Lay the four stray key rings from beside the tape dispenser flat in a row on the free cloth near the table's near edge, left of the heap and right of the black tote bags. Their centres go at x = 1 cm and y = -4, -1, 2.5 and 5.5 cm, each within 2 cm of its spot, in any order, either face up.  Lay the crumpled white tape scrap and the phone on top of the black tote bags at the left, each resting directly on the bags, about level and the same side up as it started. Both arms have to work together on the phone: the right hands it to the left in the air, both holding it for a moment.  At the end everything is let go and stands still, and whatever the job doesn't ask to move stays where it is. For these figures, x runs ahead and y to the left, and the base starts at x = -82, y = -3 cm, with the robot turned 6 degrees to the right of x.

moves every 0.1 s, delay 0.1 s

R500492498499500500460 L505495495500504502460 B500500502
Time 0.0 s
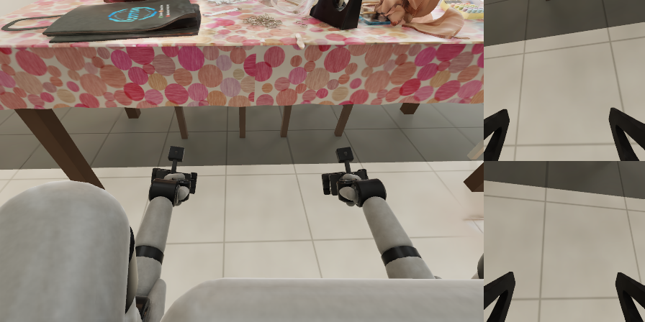C546 R579657380510567573598483503089e571602263 L440656379486566574598519502089e452602262

R501483496499500501460 L510490490499508504460
R502473496499500501465 L513487486498511505465
R502472493497500501486 L513490482497511505485
R504470491497500501500 L516487480497513506500
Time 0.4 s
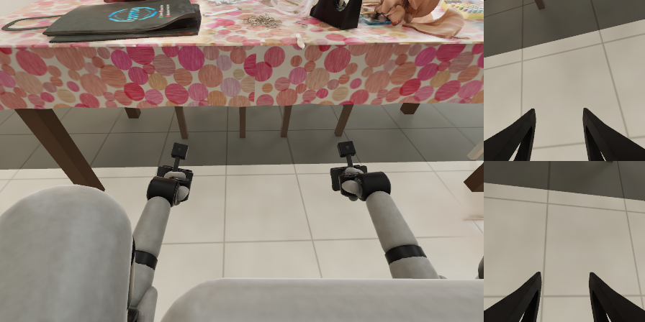C546 R579646378509570571599484503040e573602262 L446648375493565576596525488039e446601257

R503467492497500501500 L519484479497515507500
R503467491497500501500 L519482478497516508500
R502466492497499501500 L517482477497516509500
R502464493497499501500 L517482477497516509500
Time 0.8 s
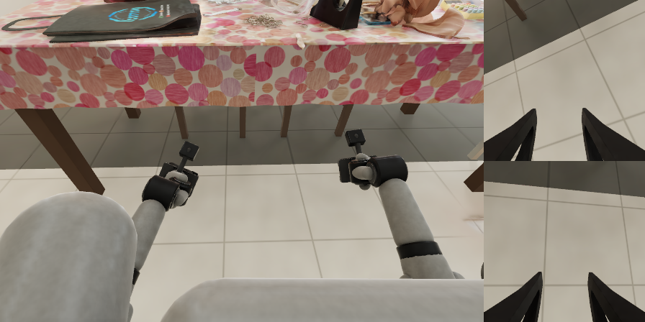C546 R580633374508573568599486504040e576601262 L454638368503567574588533467039e436597251

R502463494497499501500e504496507 L518482477497516508500
R501462495498499502500 L518482478497516508500
R502463495498500501500 L518482478497516508500
R501463495498500501500 L518482478497516508500
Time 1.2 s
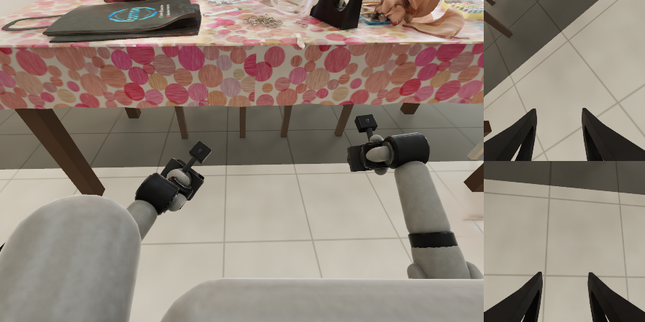C546 R581621371508576564599487504040e578599264 L462631360512569571577539449039e427591249

R500462495498499502500 L517480479498516509500
R501461494 L516479480498515509500
R501462494498499501500 L516479480498515508500
R504462494497500500500 L517479480498516508500
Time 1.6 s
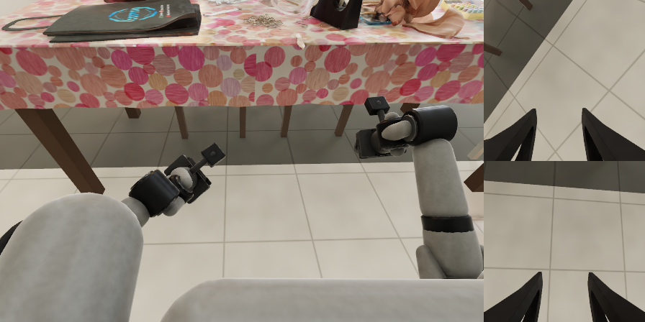C546 R579607369503577563599491506040e581594268 L470622352520573566560544433039e418579250

R509462493499499500500e521466501 L517479480498516509500e479438515
R508471495498502498500 L508484489499509506500
R504473495499500499500 L505477493500508506500
R500480495496501500500 L502485494500505504500
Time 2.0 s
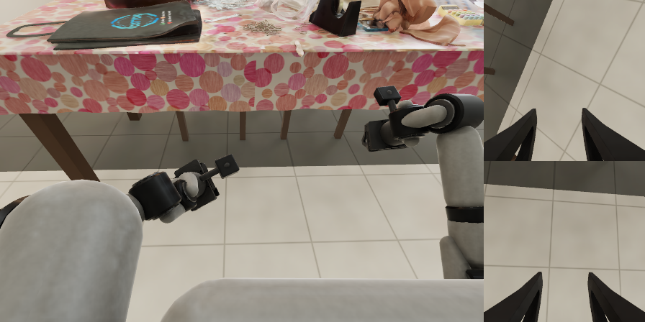C546 R587601370504578562599491506040e591589272 L481622348524576560543547423039e417566257

R500475494498499501500 L513481487499510504500e496454507
R500479495497501500500 L506484493500506504500e498457508
R501476494498499501500 L507478491500509505500
R501480495496501500500 L501482498501506504500
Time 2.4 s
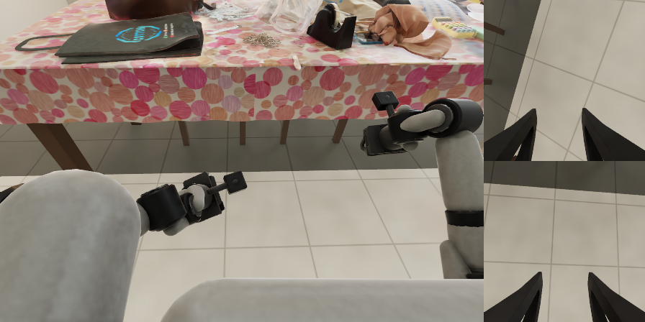C545 R587608372503580560599492506040e591595273 L485632348527578556531548418039e417569262

R501476494498499501500 L512480489499510504500
R501480495497501500500 L506487491499506504500
R502476494497500500500 L512483486498509504500e502460509
R501480495497501500500 L506485494500506504500e503463510
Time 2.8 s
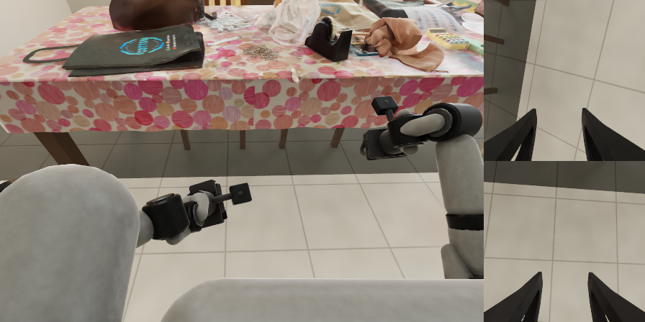C546 R586609365501581559600493507040e591593267 L489636338529581551521547414039e417566259

R502474493496501500500 L510477492501509504500
R504469492498499500500 L511473491501512507500
R502474493496501499500 L514480487499510504500
R505473494498500499500 L513478490500510504500
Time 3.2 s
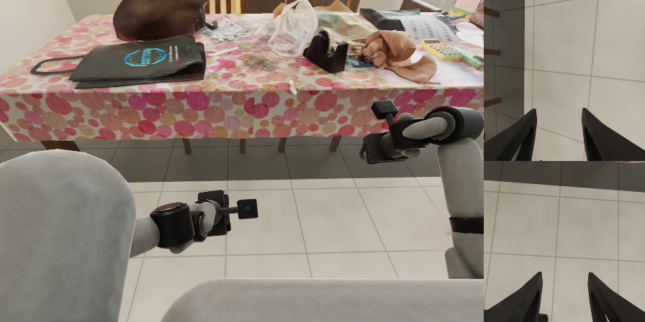C546 R582607365500582557600495508040e587590267 L489637335531583547504548412039e413561264

R502480494496503499500 L506485494500506503500e505469507
R502475494498500500500 L512482486498509504500e505465510
R502480494496502500500 L506484494500506503500
R502474494497500500500 L513477492500510504500
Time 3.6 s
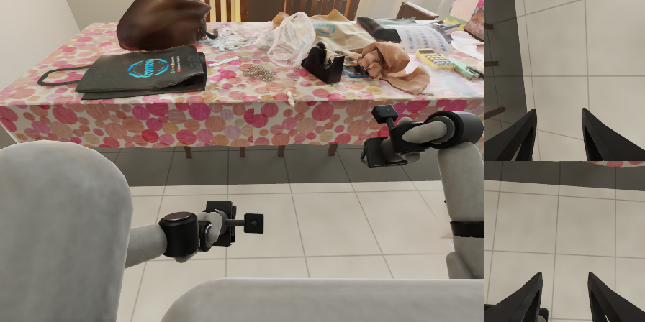C545 R585614366499583555600496508040e590595269 L495646334532585542494546411039e418566269

R503480495496502499500 L507485495500507504500
R503475494498500500500 L512481487498509504500
R503481494496502499500 L508486492499507503500
R502475494497500500500 L512482486499510504500
